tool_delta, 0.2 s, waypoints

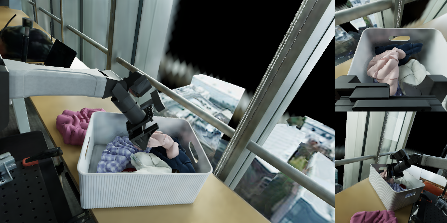R 5 417 504, 66 74 15, 22 0 -97, 74. Camera 537, 12 48 87, 97 -23 0

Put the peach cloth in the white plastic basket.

R519500464501502500500
